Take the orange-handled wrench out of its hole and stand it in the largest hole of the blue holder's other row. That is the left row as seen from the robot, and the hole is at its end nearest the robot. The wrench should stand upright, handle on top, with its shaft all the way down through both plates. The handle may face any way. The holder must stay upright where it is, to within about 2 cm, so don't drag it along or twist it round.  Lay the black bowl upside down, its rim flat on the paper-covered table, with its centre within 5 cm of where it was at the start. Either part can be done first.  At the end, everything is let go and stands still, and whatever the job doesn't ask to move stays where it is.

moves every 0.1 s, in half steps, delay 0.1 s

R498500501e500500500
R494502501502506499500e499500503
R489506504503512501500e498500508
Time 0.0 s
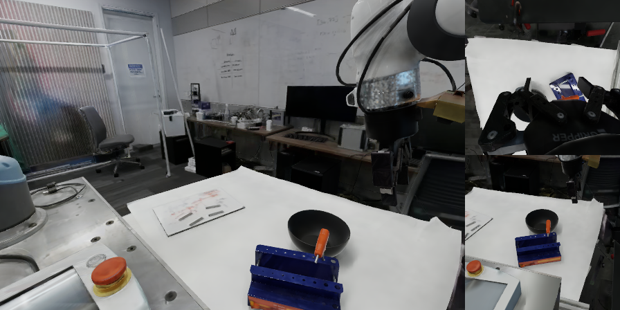C519 R575557345521597488429507430088e648447282

R480510504507522501500e496502514
R470514507510530501500e492502518
R465518510513538502500e487502523
R459522513514544501500e483504528
R457524517514548501500e480504529
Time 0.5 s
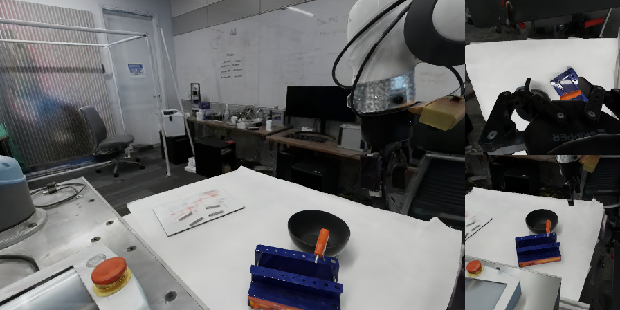C519 R572559345519598489420509441088e647447283

R453526519516552500500e474506532
R450528521518556499500e470506533
R446530523520560498500e465508533
R445532524520562498500e462508530
R445532524521564500500e458510528
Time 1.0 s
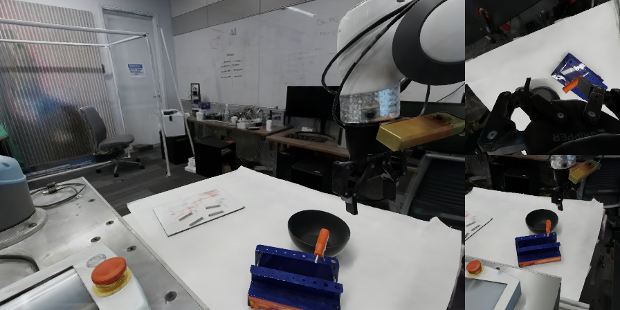C519 R564564346514599492405512472088e643448288

R446530525522564499500e458510523
R446530525523564501500e458510519
R447526524522562502500e458510514
R450524525522560502500e458510511
R453522523520556503500e458510507
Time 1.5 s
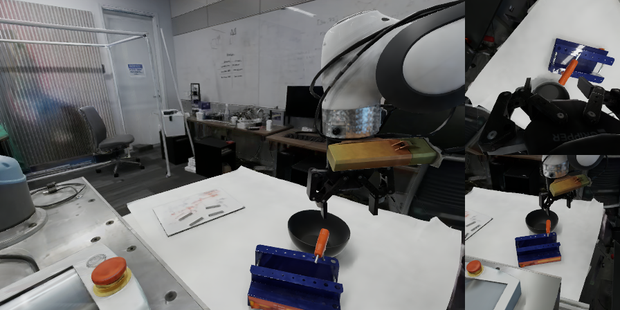C519 R555570348511599498401512512088e637450291

R456520524520552503500e461510503
R460516522518548504500e463510500
R463512520518542504500e466508496
R467508518516536505500e469506494
R473504517514528504500e477506495
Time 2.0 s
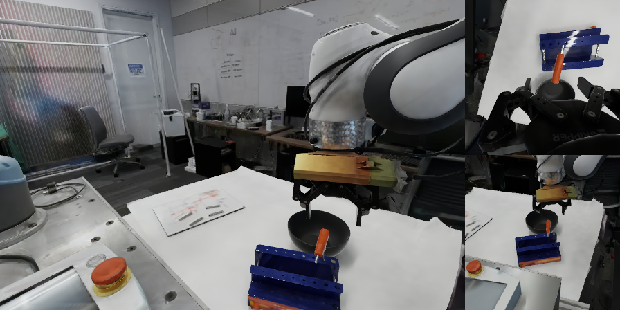C519 R548574350509599504409507542088e632451292

R481502515511520503500e482504496
R488498516509512500500e487504498
R493498516506506499500
R494496515506504499500
R493496513504504500500
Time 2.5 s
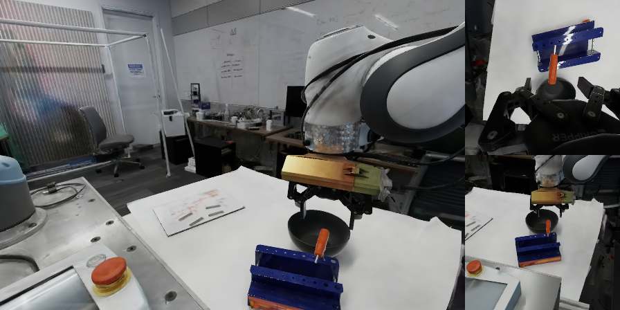C519 R546575350509599507413504550088e629451291

R495496512
R496498509
R497500506
hold
hold
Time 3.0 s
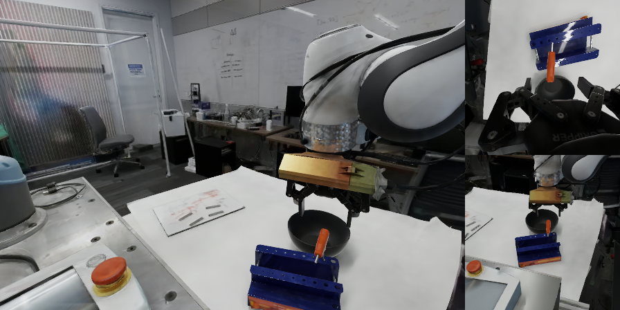C519 R545574352509599508414503551088e629452291

hold
hold
hold
hold
R503518501500500500461
R505536502500500500460
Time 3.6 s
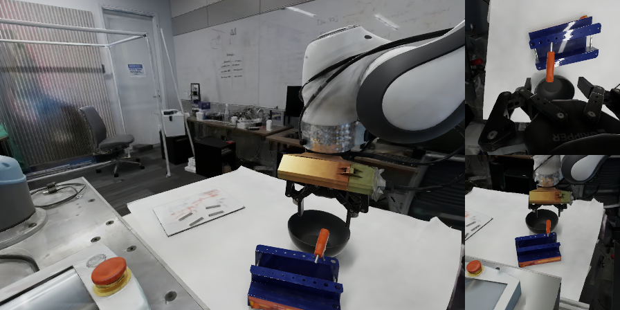C519 R545575352509599509414503551087e628452291

R508552502500500500462
R510558501500500500473
R511554499498500501484
R510544497498502501494
R507536496
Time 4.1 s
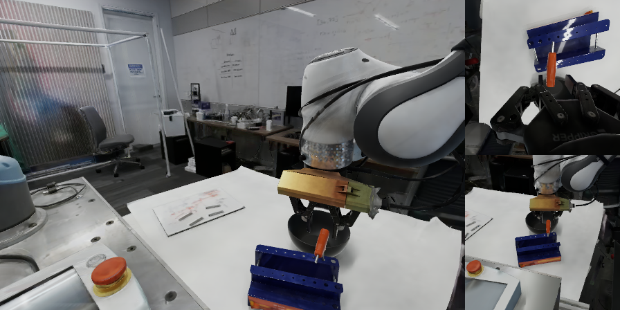C519 R546582354510599511414503551049e624453291

R507528496
R506526494495502503500
R506526494495502503500
R506522494493502504500
R506520494493502504500
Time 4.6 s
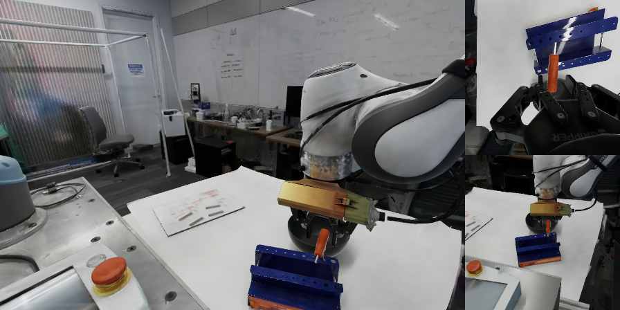C519 R546587354510599512414503551049e621455291

R506518494493500504500
R505512493494500501500
R504510491494498501500
R504508491495498503500
R502506492493498504500
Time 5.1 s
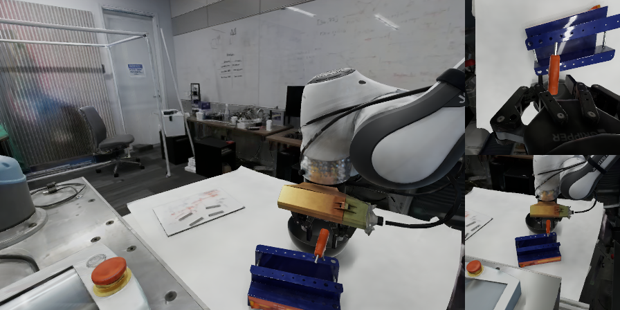C519 R547588354510599512415503552049e619455292

R502506492493498504500
R504506491493498504500
R505504493
R503502494
R502500495
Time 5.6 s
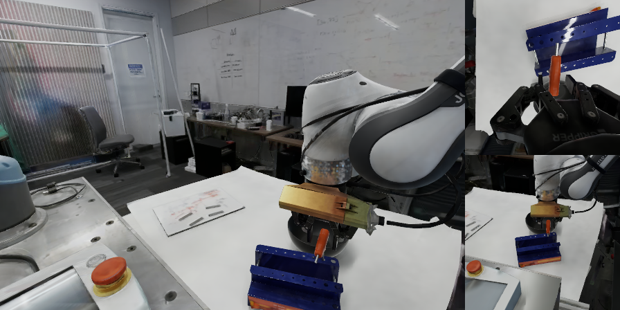C519 R547589354509599510415503552049e619455292

R500498496
R500496496
R500496496
R501496497
R501496497
R502496499
hold
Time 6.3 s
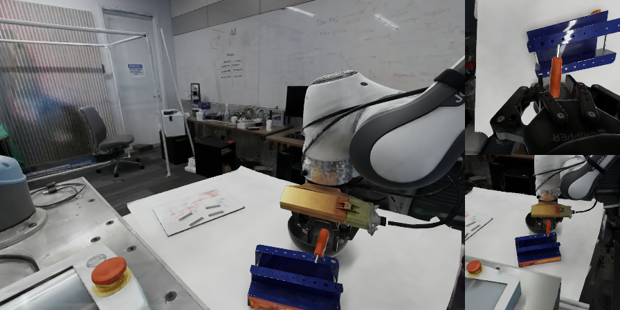C519 R547589353509599509414503551049e620455292

hold
hold
hold
hold
R501500502501500497460
R501500502501500497460
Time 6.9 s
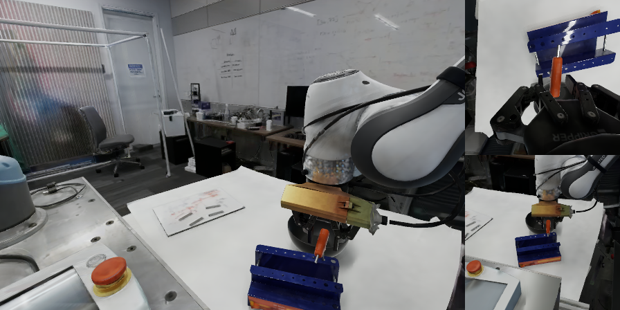C519 R547589353508599509414503551048e620455292

R501500502501500497460
R501500502501500497465
R501500502501500497475
R501500502501500497482
R501500502501500497482
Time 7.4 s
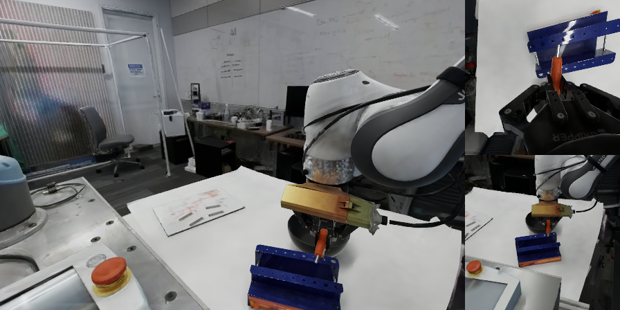C519 R547589353508599509414503551018e620455292

R501500502501500497482
hold
hold
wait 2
R498492501
R496482500
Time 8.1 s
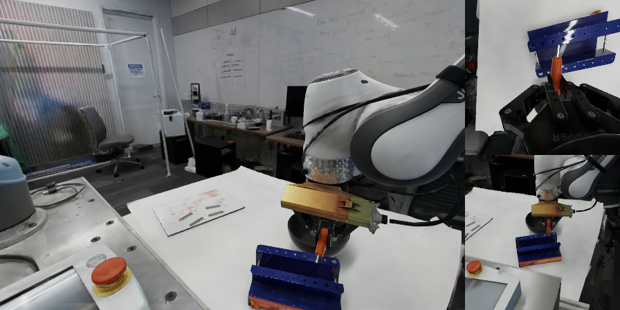C519 R547589353509599509414504551018e620455292

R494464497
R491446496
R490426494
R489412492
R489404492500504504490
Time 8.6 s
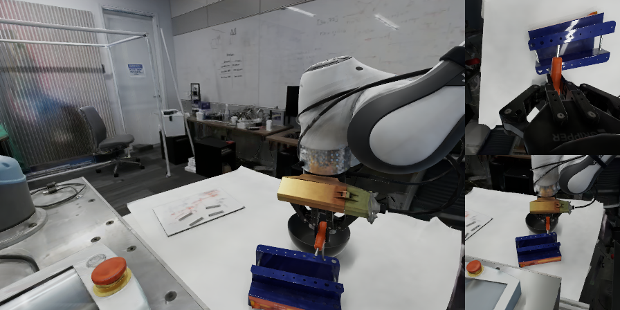C519 R546583353511599509414505550018e623454292

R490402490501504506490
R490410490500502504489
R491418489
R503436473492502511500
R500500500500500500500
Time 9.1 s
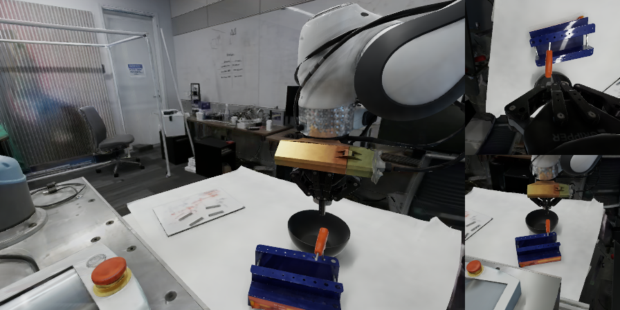C519 R544567352511599509414504551000e630451291

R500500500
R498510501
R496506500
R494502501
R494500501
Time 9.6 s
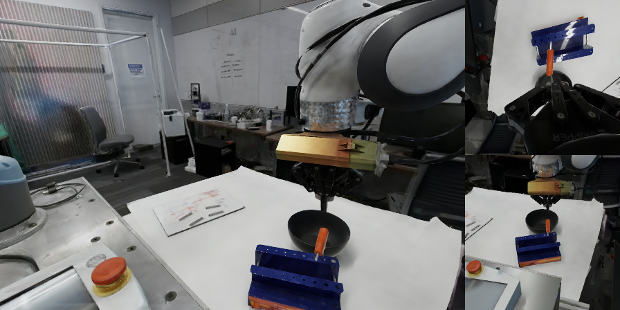C519 R545565352511599509414505550000e632451291

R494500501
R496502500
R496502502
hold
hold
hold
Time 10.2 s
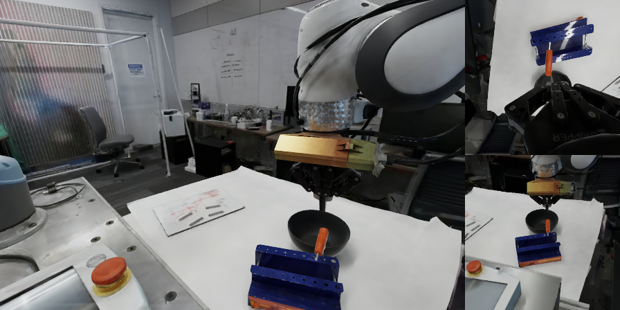C519 R544565352511599509414505551000e631451291

hold
hold
R501522502499500503540
R502544504497500504540
R506570506496500505540
R509588504493498504536
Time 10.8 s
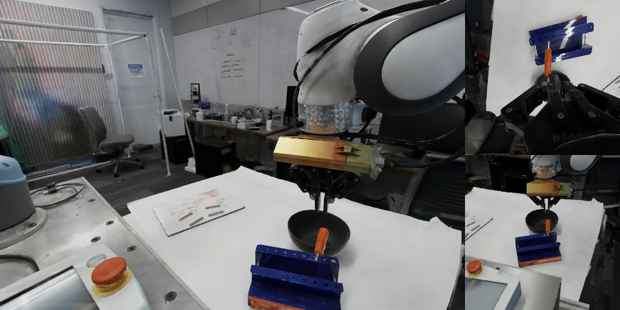C519 R544567353511599510414504551017e630451291

R508572502493498504526
R508566502493496504517
R505556502493496504507
R505550502491496505500
R507546501493496504500
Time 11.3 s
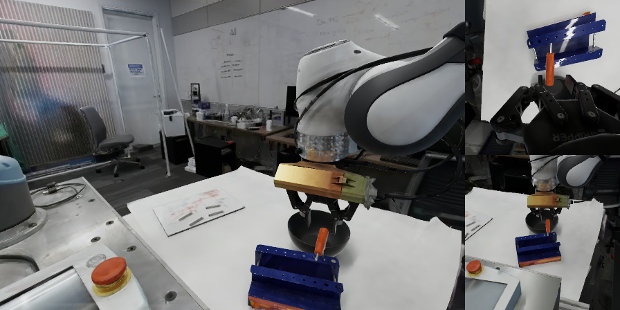C519 R545580354511599509415505552049e623453291

R506540499494496506500
R505534497494496506500
R504530495494496506500
R504526495493496504500
R504524495493496504500
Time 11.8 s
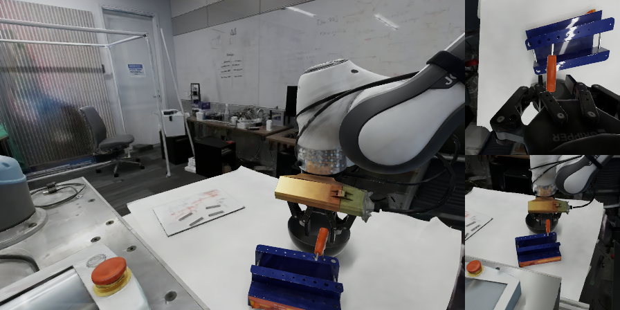C519 R546586355511599508414505551049e620455292

R504522495494496506500
R503522496496496505500
R503518494496496505500
R502514492495496503500
R502510492493496504500
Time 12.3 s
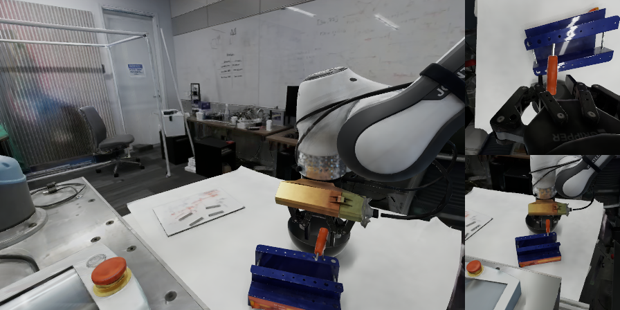C519 R546588355511599508414505551049e618456292

R501508493494496506500
R501506493494498506500
R501506493496498505500
R503504494495498503500
R503502494
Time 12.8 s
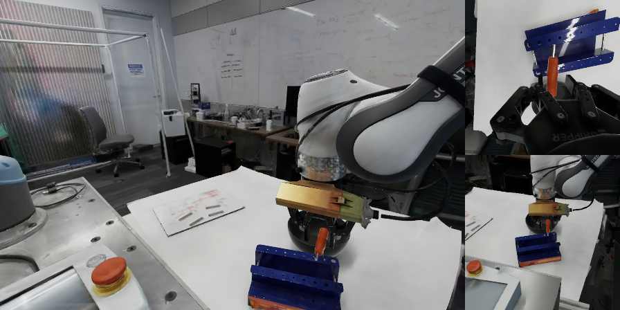C519 R546589355510599507414505551049e618456292

R503500496
hold
R501496497
R501496497
R501496497
R501496497
R501496497
hold
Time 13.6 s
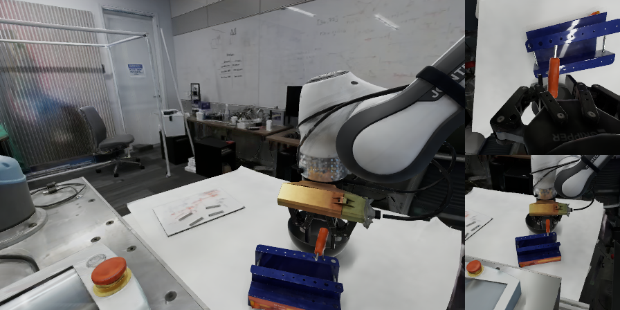C519 R546590355509599505414505550049e618456293

hold
hold
hold
hold
hold
R500500500500500500460
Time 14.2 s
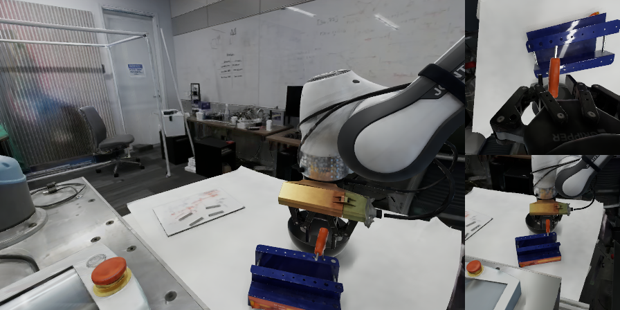C519 R546589354509600505414505550049e619456293

R500500500500500500460
R500500500500500500460
R500500500500500500464
R500500500500500500475
R500500500500500500482
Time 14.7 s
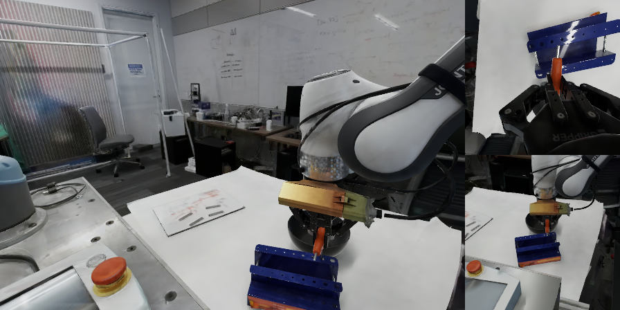C519 R546589354509600505414505550018e619456293

R500500500500500500482
R500500500500500500482
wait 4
R498490501
R497480499
R495460498
R492442498
R490422499
R491410500
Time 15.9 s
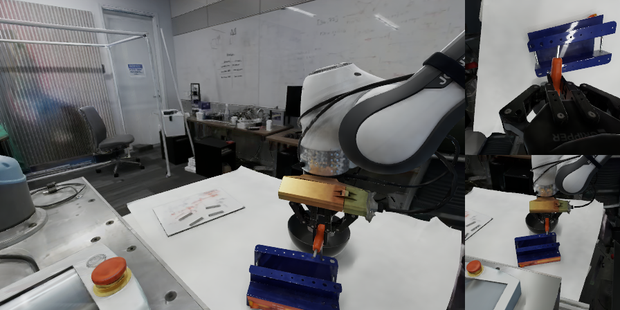C519 R546585354507600504413504550018e621455292

R492406502
R492404502505502497490
R493412504504502495490
R494418506504504495490
R503436494502504499490
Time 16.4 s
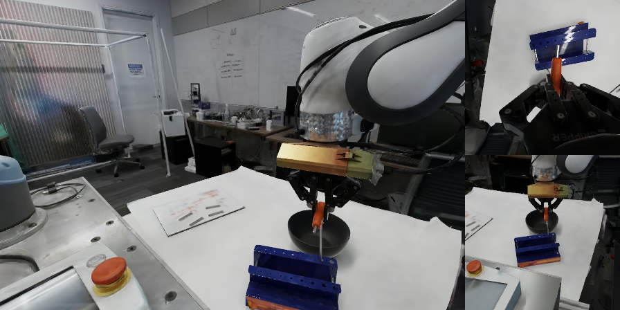C519 R543570352506600503413504548018e629451292

R512450484497504504490
R524470469495504507490
R532484459491504509490
R528492464491504509490
R524500464491506509490
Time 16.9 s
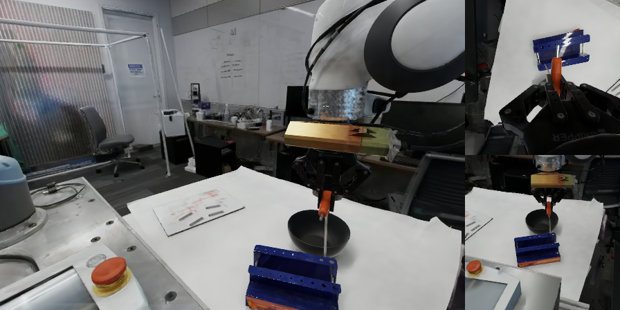C519 R545563348503600500413502549018e637450291

R517504468492506511490
R513510470492504511490
R510508476494504510490
R508510482496504509490
R506510485495502507490
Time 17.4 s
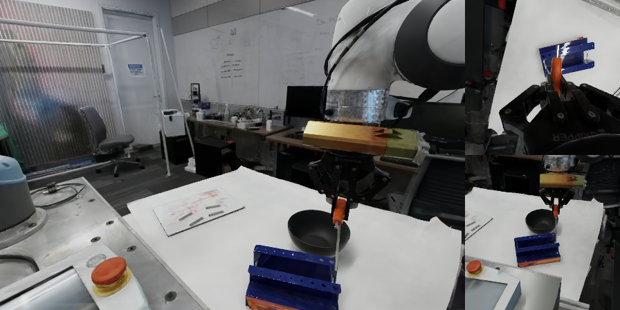C519 R548564342498600495413501550018e644448291

R505510488497502506490
R502510492497502506490
R500510496498500505490
R499512498
R496508500
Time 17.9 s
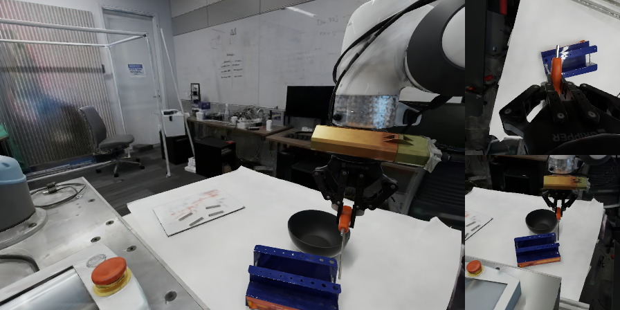C519 R550566340495600493414500551018e646448291

R496506502
R495502503
R494500506
R494500506
R494500506
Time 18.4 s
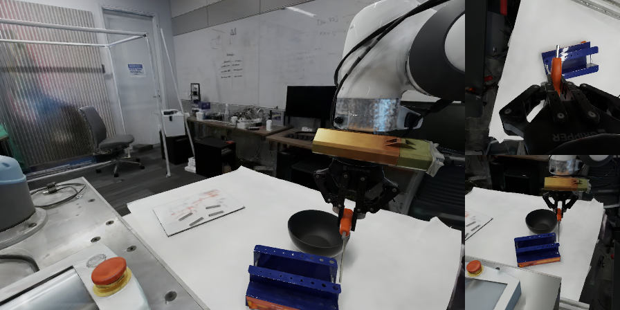C519 R550567339495600493414500550018e646448291

R496500505
R497500504
hold
hold
hold
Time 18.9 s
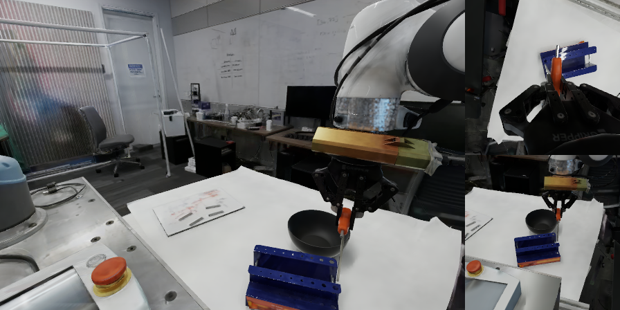C519 R549567340494600493414498550018e646448291

R491504496
R486506492
R484508491
R485512494
R488516495
R490518499
R493520499
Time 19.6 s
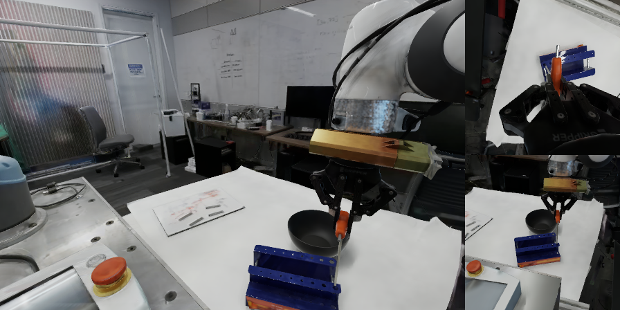C519 R547567338493599492413498550018e645448291

R496518500
R496518502
R496516502
R496514502
R498510501
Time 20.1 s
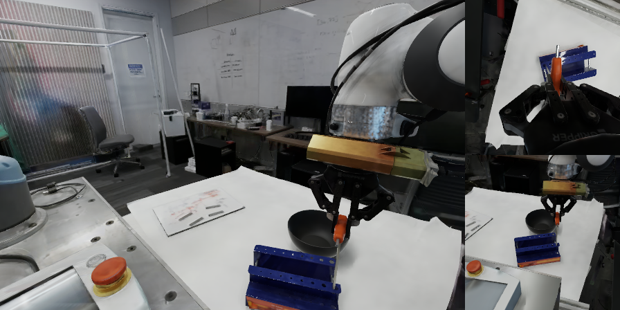C519 R547569338493599492414498550018e644449291

R498510501
R498510501
R498510501
R498510501
R498510501
R498510501
R498510501
R499500503
R502492504
R505490504
R507490505
R506494503
R506496503
R506500503
R506504503
R506506503
R506508503
R506508503
R506508503
R506508503
R506508503
R506508503
R506508503
R506508503
R506508503
R505496504
R502486504
R500476504
R500466504
R501466506500500500490
R505468509498500501490
R511474508496500502490
R518480508495500503490
R517482506493500504490
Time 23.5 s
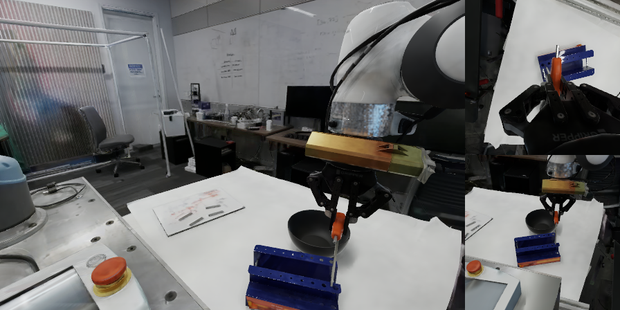C519 R546568339492599493414497551018e644449291

R515484503493500504490
R512484498495500503490
R509482495
R508482493
R506480494
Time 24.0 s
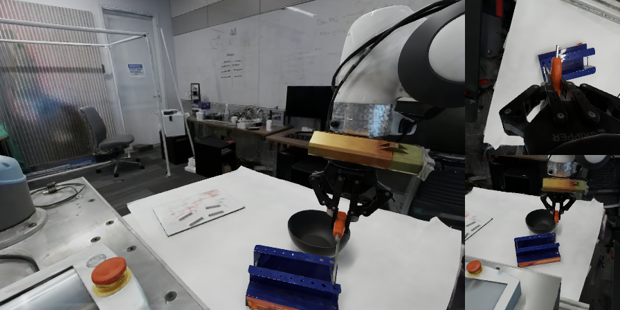C519 R548569340492599491414497551018e644449291

R506480494
R506482494
R508486493
R507492496
R504498498
hold
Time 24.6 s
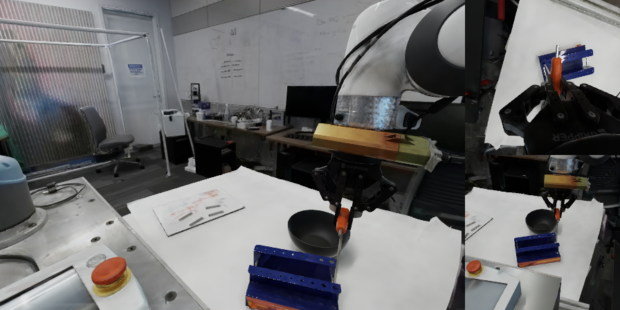C519 R548566339490599490414497551018e647448291

R500504500
R498504501
R499504503
R497502504
R497502504
R497502504
R497502504
R497502504
R497502504
R497502504
R496500502
R496500502
R496498502
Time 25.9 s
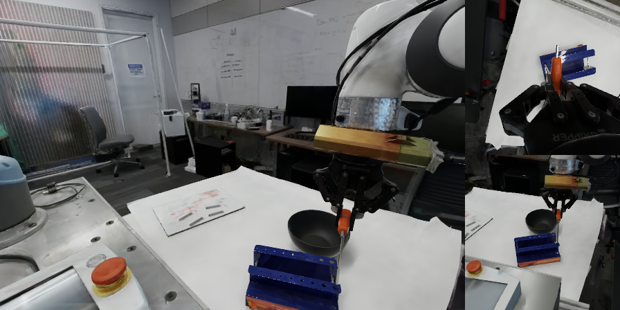C519 R549567339491599490414497551018e647448291

R496498502
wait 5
R501504497
R501506497
R501510497
R500514496
R500516496
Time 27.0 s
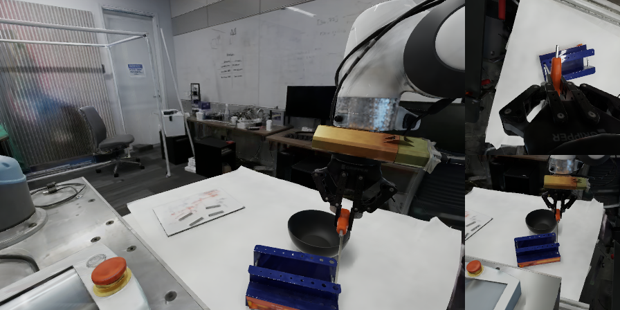C519 R549567339491599490414498551018e646448291

R500516496
R497516495
R497516495
R498514492
R498512492
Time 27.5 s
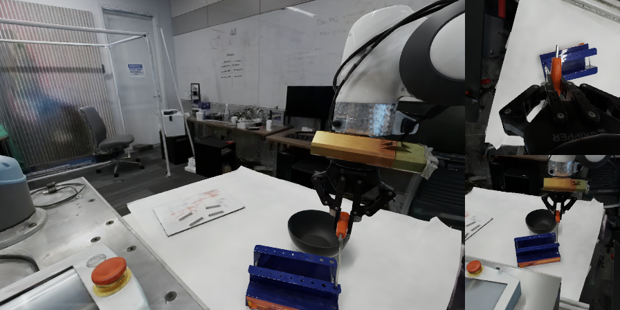C519 R549569340492599490414498551018e645449291

R498508492
R498508492
R500508491
R500508491
R501506493
R500502496
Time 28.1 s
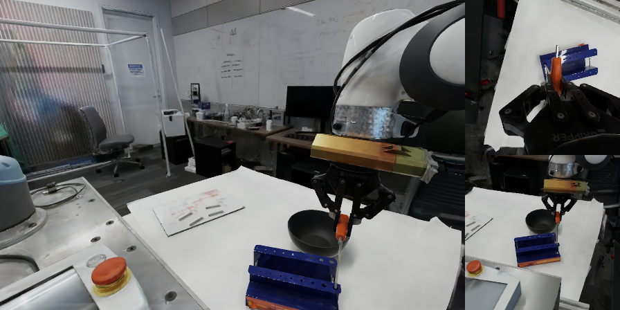C519 R549570339492599490414498551018e644449291

hold
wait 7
R502506499
R501516497
R501530497
R501540497
